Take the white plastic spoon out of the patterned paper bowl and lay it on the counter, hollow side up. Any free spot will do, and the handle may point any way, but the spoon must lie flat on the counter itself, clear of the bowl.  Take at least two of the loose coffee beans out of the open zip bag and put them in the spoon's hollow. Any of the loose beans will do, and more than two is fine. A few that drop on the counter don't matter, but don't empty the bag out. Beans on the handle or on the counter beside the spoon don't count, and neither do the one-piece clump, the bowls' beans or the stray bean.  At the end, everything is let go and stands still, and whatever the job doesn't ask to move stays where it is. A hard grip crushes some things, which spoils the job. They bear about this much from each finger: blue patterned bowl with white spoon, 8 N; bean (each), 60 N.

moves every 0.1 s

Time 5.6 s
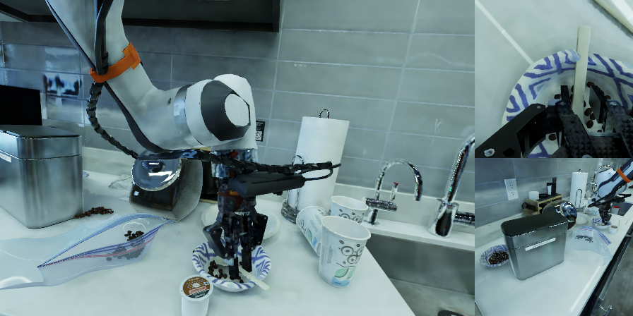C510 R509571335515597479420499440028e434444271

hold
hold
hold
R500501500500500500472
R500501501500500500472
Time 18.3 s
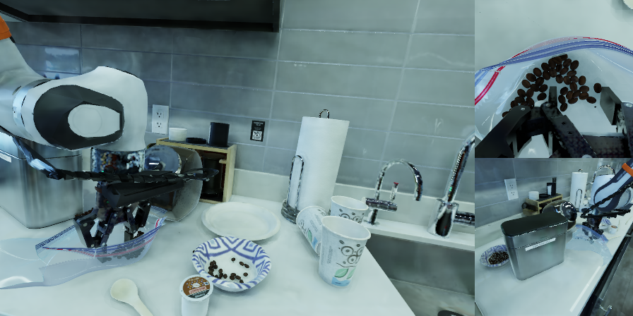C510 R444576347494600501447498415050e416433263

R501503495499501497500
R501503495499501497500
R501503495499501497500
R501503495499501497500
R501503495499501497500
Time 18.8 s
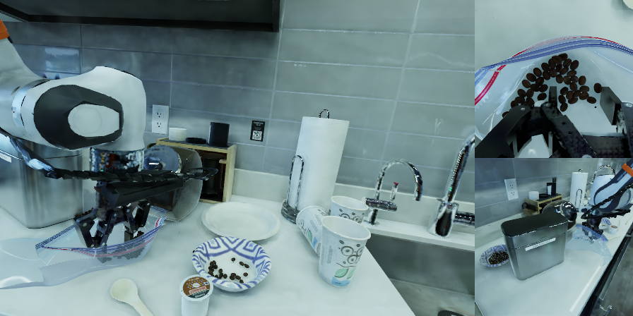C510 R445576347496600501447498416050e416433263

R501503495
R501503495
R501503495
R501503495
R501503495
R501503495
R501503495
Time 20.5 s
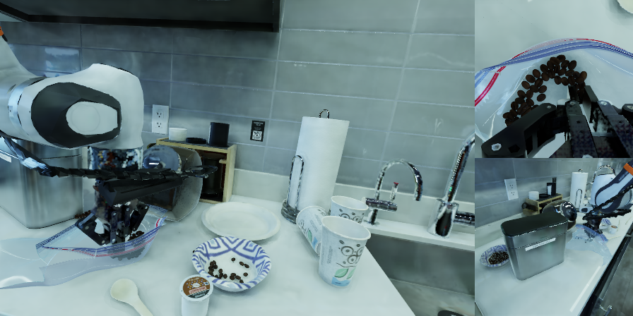C510 R445576347497600501446500416012e415433262

R499503497
R499503497
R499503497
R499503497
R499503497
R499503497
R499503497
R499503497
R499503497
R499503497
R499503497
R499503497
R499503497
R499503497
R499503497
R499503497
R499503497
R499494497
R500485497
R506473492500500501490
R513461488500500502490
R522443483501501503490
R529428480502501503490
R528432472503500503490
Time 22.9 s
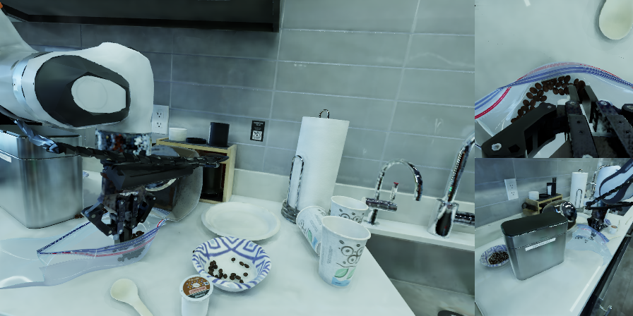C510 R452566342497600500444499417012e414430256

R524442466503500503490
R516456464502500503490
R511478461502499503490
R509494459502498503490
R508501463502498503490
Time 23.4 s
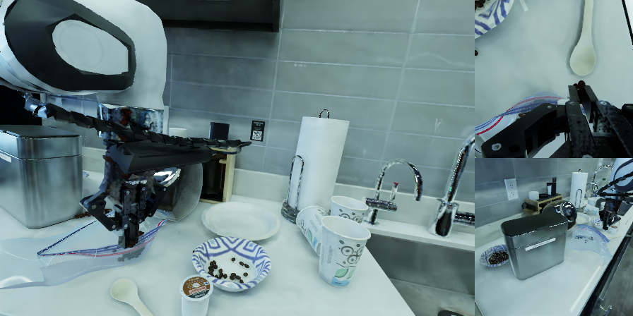C510 R459558331496600500443498418012e411426244

R505510477503498502490
R502513490503498502490
R499509499504498501490
R499509504503498501490
R500509507503499502490
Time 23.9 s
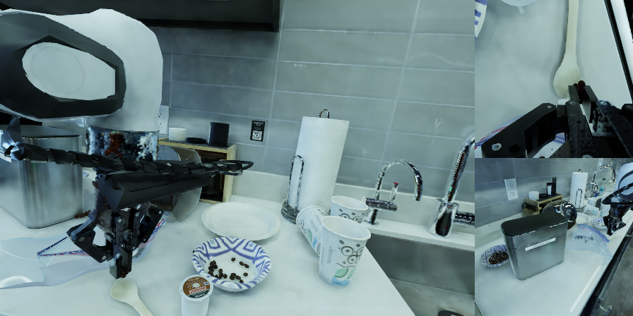C510 R460565323496600500443497418012e412427244

R501509508503499502490
R501508509504499502490
R501507509504499502490
R501502508503499501490
R501500508503499501490
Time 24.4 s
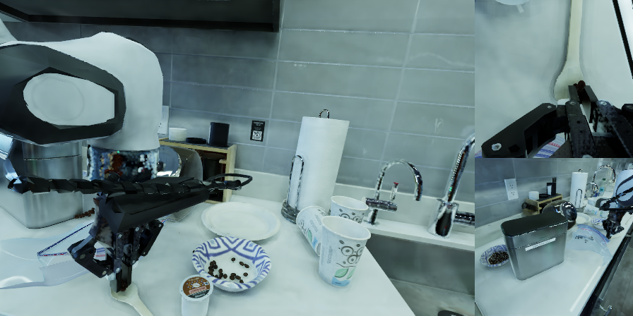C510 R460571323496600500443497418012e415428248

R501499508503499501490
R501499508503499501490
R500501508503498501490
R500499508503498502490
R500497509503499502490
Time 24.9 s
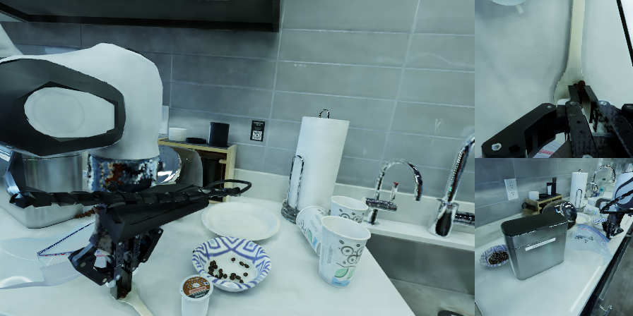C510 R460574322496600499443497418012e416429250

R500494509504499502490
R501492510504499501490
R501491509504499501490
R500491509503499501514
R500491507503499501509
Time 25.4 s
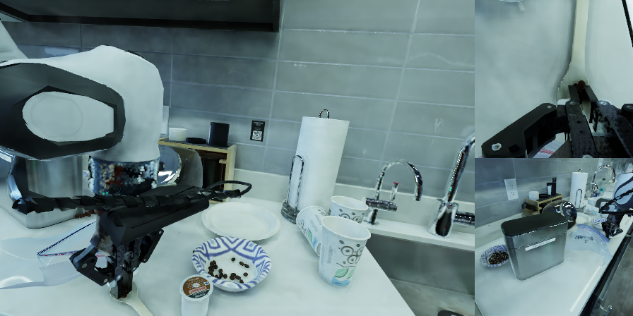C510 R460574323495600501443498418016e416429251

R501492506502499501509
R502493504
R502495501
R501497499
R499499498
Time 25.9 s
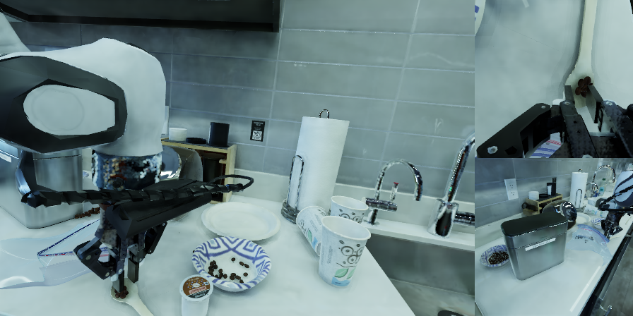C510 R461572325495600504444500417021e415428250

R498500498
R498500498
R499500498
hold
hold
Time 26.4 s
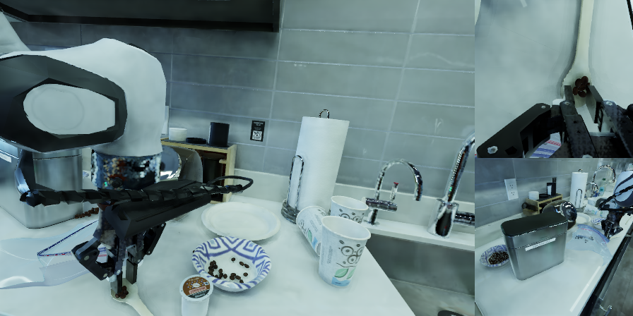C510 R460572325494600503444499417021e415428250

hold
hold
R500488500
R500477500
R498458504500500499529
R497444506500500499529
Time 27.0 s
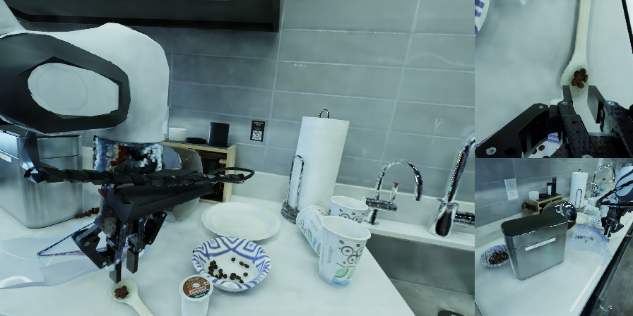C510 R460566326493600503444498417029e413427246

R496438508500500498526
R496439507500501498517
R497459504499502497507
R499479500499502497500
R501495498498502497500
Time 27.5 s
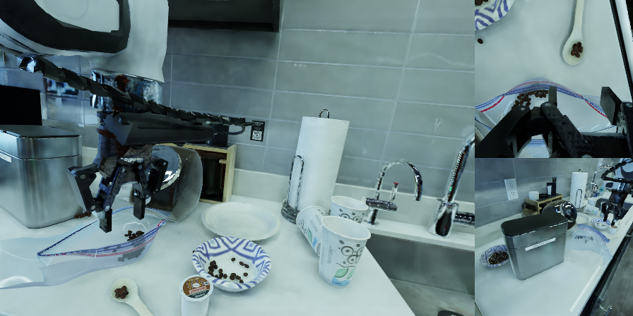C510 R458547329493600505445500416050e408425236

R502504498498502498500
R502506498497502498500
R503506498498502498500
R502505499
R501504500
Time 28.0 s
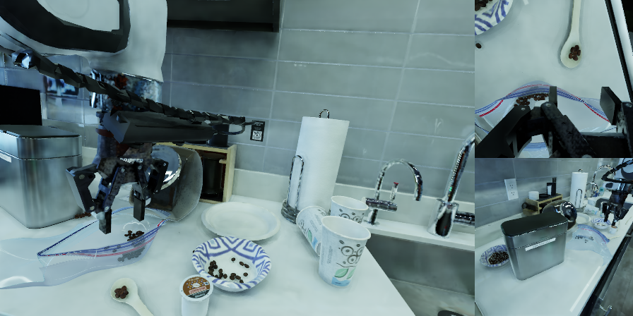C510 R459548328494600503444499417050e408425236

R501503501
R500502502
R500501502
R501500502
R502500502
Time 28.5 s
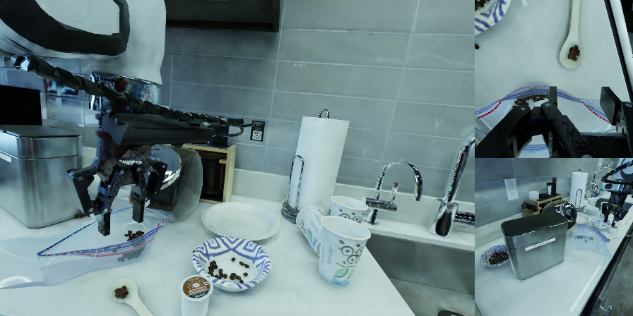C510 R458549328494600502444498417050e408425236

R502500502
hold
hold
hold
hold
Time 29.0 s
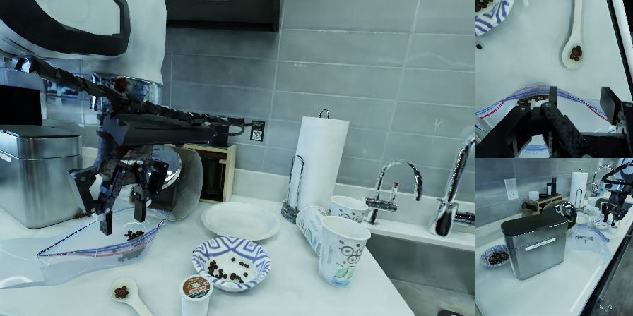C510 R459549328494600503443499418050e408425236

hold
hold
hold
hold
hold
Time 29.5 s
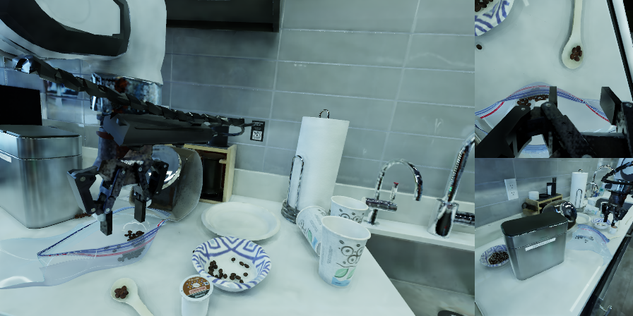C510 R459549328494600503443499418050e408425236

hold
hold
hold
hold
hold
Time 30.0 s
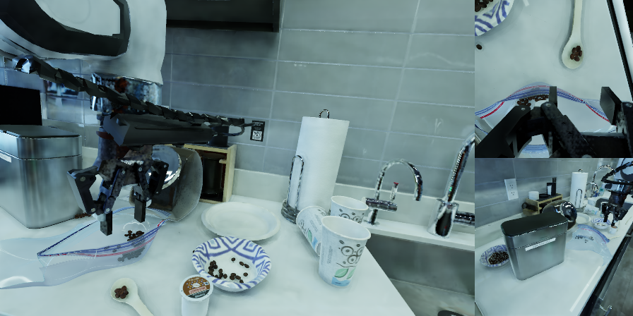C510 R459549328494600503443499418050e408425236

done
